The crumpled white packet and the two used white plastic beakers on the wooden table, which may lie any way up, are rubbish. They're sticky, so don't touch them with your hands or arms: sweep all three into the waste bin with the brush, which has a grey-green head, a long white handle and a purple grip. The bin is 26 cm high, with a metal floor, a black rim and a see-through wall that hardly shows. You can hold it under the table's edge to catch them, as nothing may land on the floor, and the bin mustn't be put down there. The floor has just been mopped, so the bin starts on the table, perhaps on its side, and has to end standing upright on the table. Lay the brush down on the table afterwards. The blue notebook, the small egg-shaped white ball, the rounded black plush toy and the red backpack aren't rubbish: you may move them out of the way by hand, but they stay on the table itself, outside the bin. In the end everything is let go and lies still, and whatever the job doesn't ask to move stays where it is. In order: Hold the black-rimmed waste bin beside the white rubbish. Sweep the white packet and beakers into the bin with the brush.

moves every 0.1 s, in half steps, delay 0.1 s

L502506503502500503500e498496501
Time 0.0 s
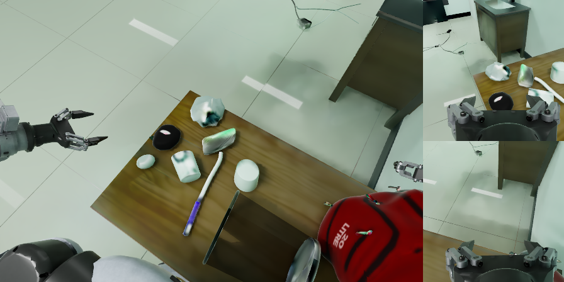C562 R628677325517581556595501470090e586583204 L417674359568555548556503417090e343647237

L510520510507504510500e495488506
L522540516515510519500e489476516
L539554518524516525500e485464524
L560560510529522525500e485456529
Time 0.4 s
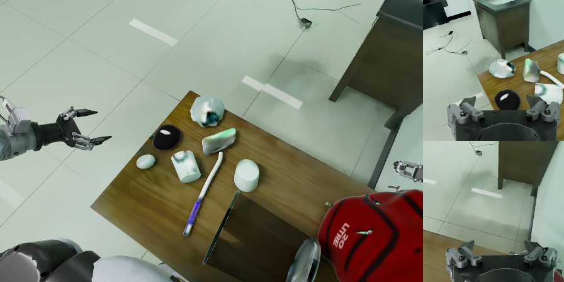C562 R628677325517581556595501470090e586583204 L420680364563557552551520416090e342643240

L584558494531528521500e482450536
L607550472534534515500e484448542
L626540444533540507500e486448548
L637528416529542498500e489450551
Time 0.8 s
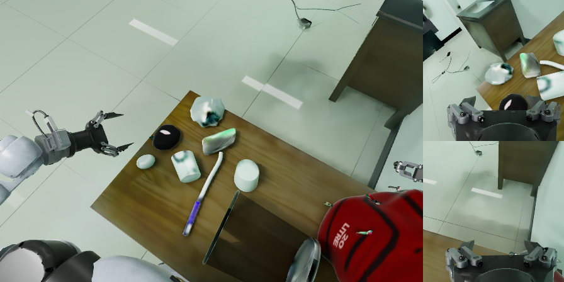C562 R628677325517581556595501470090e586583204 L440689361569550552528548417090e339634247

L637510393523542487500e492454552
L627496376517540479500e495458549
L607484373511536474500e497464545
L584480383503530475500e499474538
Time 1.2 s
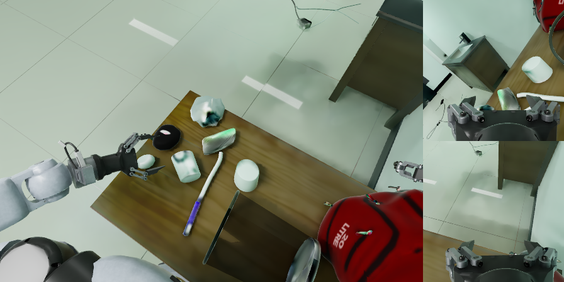C562 R628677325517581556595501470090e586583204 L466687339587532537512559420090e337626256

L558480408500522480500e500482530
L534486442499512488500e501488517
L513494475499504496500e499494506
L504498492
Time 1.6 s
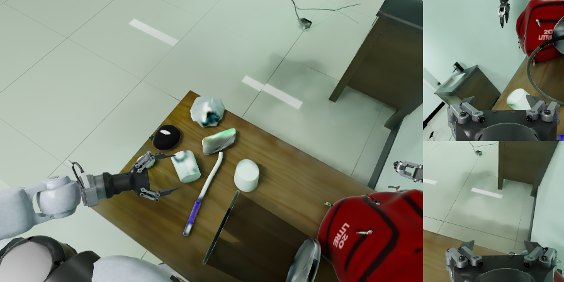C562 R628677325517581556595501470090e586583204 L474684327593524529510558419090e337623261

hold
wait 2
L504500499502502499500e500502507
L514500505507506500500e501508527
L526500511516510498500e502516556
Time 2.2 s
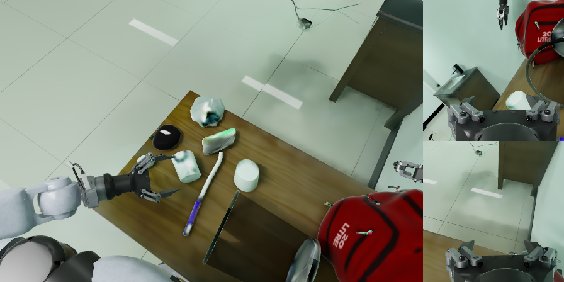C562 R628677325517581556595501470090e586583204 L475684326594523527509560420090e338624265

L539500515524514495500e507522582
L553500510530520493500e516524606
L564496504536526491500e527522625
L571494494539532488500e543514639
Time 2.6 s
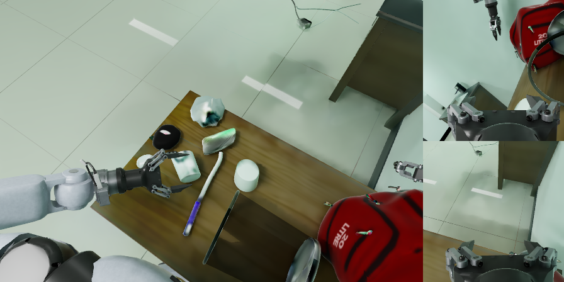C562 R628677325517581556595501470090e586583204 L486683327598512517502575434090e342626284

L574494481543538487500e559504646
L572494466545544486500e576490646
L564494452543550487500e591476639
L551500441543554490500e601464626
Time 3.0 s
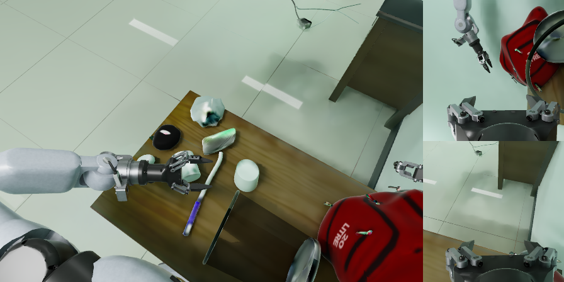C562 R628677325517581556595501470090e586583204 L500680319599500487495592462090e356625312

L531506441541556491500e610446612
L514510446538556494500e614438594
L499518453534554499500e614434574
L488518464531550501500e607432554
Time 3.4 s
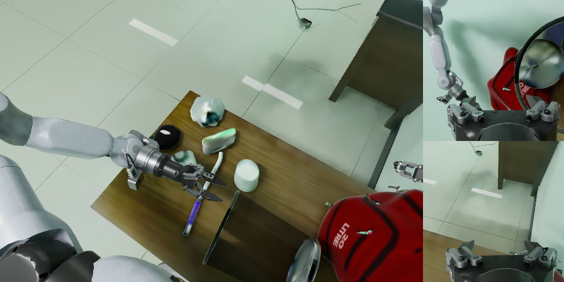C562 R628677325517581556595501470090e586583204 L504681305585503448491599491090e377614332

L480518477525544503500e596436537
L479514489520536507500e579446525
L482512496515526506500e558458514
L488506501510516503500e535476506
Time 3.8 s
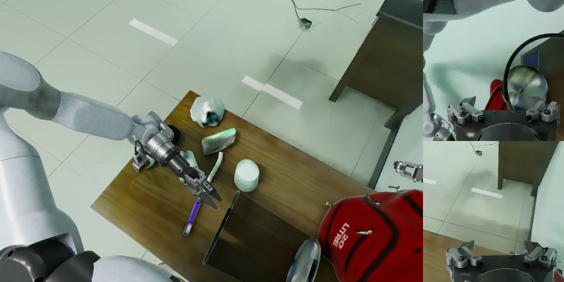C562 R628677325517581556595501470090e586583204 L500683301568514428488599508090e393604339

L495504504504506502500e514490502
L501500504
hold
L501500504
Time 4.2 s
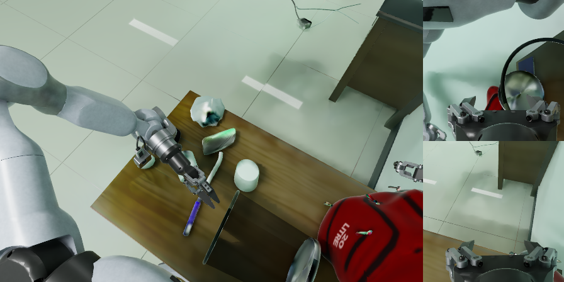C562 R628677325517581556595501470090e586583204 L499684301566516426488599510090e396602339

L501500504
hold
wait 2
L515504483500500500460
L529510465500500500460
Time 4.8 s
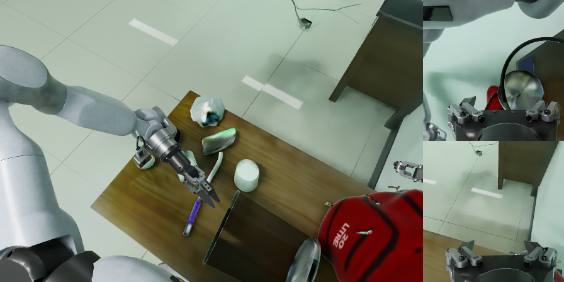C562 R628677325517581556595501470090e586583204 L500685301567516427487599511080e398602340

L534512449500502500460
L532514450500502500480e552494513
L532512450499500498492e555494513
L530516450
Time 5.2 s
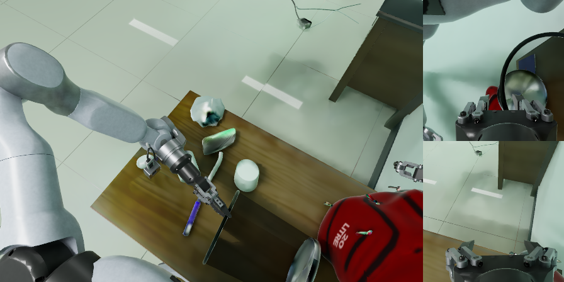C562 R628677325517581556595501470090e586583204 L508687292567516427488599511041e405602342

L516512468498502501460
L505502486500502500460
L502498499500500500470
L502498499500500500490
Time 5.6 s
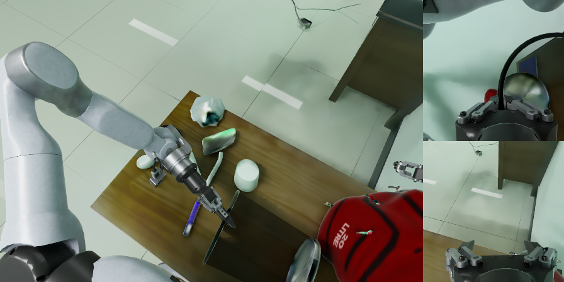C562 R628677325517581556595501470090e586583204 L510688288566516427488599510004e409602343

hold
hold
hold
L503456508508500514497
